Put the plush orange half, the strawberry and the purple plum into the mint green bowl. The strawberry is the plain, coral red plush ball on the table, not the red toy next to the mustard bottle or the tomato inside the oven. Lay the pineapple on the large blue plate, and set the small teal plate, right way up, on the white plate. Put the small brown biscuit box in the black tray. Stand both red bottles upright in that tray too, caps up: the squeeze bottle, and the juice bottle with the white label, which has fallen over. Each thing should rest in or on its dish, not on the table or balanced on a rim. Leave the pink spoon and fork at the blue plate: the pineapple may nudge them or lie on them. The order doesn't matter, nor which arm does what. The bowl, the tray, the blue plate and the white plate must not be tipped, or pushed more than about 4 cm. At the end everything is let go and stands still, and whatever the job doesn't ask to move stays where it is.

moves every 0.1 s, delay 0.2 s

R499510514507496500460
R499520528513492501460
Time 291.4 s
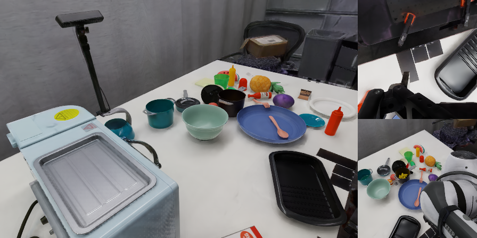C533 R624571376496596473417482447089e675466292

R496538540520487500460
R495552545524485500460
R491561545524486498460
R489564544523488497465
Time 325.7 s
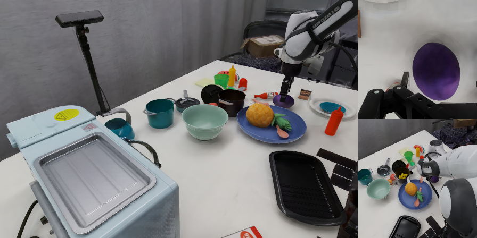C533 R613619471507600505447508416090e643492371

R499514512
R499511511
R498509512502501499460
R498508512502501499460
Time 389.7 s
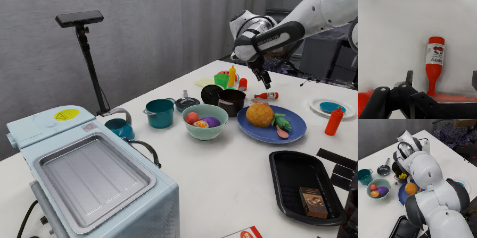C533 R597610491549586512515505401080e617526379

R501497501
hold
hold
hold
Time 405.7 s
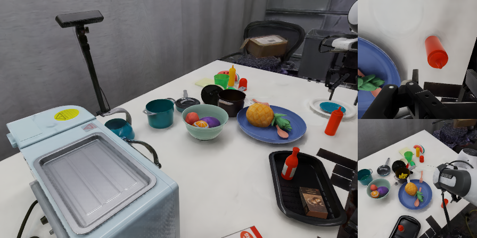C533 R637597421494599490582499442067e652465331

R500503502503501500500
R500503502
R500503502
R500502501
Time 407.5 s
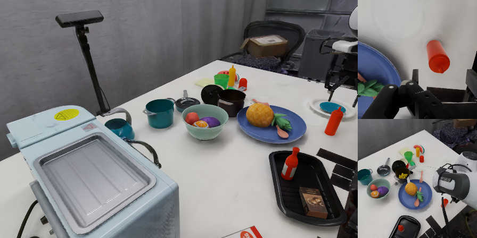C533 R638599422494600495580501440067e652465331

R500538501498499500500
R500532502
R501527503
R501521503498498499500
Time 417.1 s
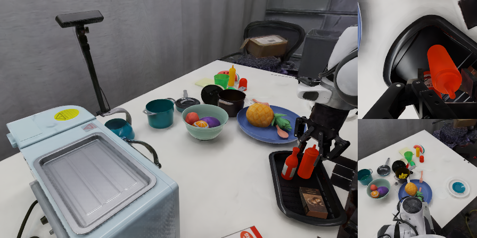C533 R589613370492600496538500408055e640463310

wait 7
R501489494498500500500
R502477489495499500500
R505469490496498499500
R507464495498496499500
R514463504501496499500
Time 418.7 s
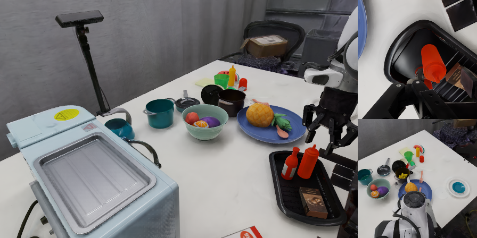C533 R593602370493600496540499408055e643464294

R534519525503499501535
R532529517500500501532
R525535510498500500523
R513533500495501500514
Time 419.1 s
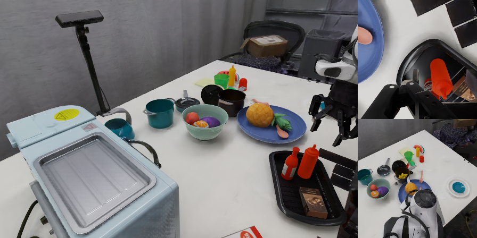C533 R599600376492600501540505408066e644464291

R504529494493501500505
R500520496494500501500
R499513500496500501500
R498507503
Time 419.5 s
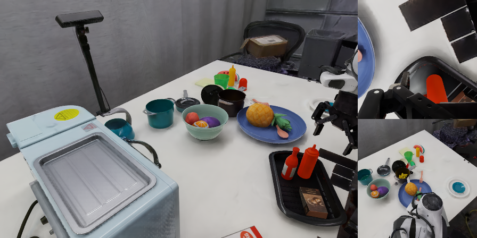C533 R605609376492600499538502408090e643463301

R498504505
R498503505
R498503505
R498503505
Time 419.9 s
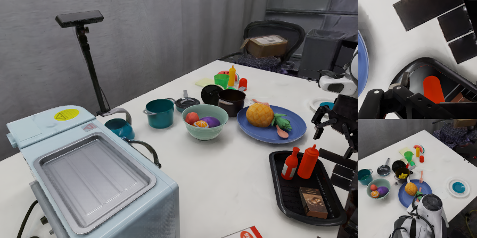C533 R605610375492600497538500408090e643463303

R499503504
R499502503
hold
hold
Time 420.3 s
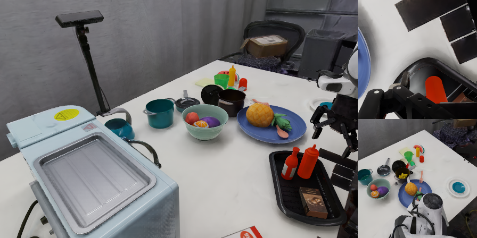C533 R605611376491600496538500407090e642462306

hold
hold
hold
hold
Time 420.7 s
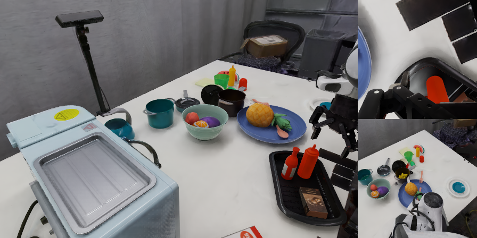C533 R605612377491599496538499407090e642462307

hold
hold
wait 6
R501500498
R501500498
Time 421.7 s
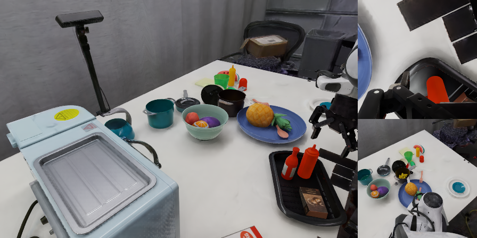C533 R605611377491600496539500408090e642462307

R501501497
R501501498
R500500498
hold
hold
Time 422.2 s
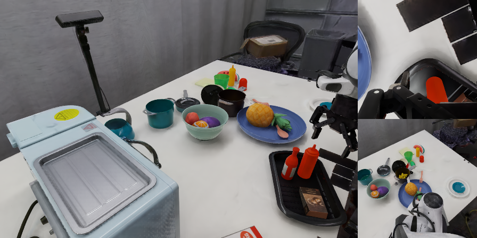C533 R605611377491600496538500408090e642462307

hold
hold
hold
hold
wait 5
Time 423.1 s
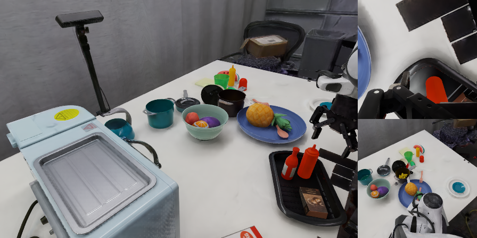C533 R605611377491600496538500408090e642462306

hold
hold
hold
hold
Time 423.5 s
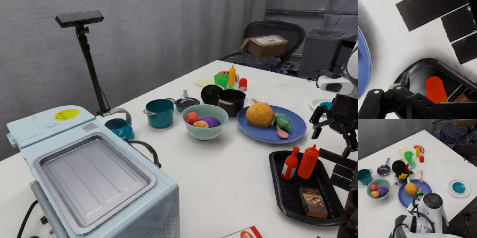C533 R605611377491600496538500408090e642462306

done
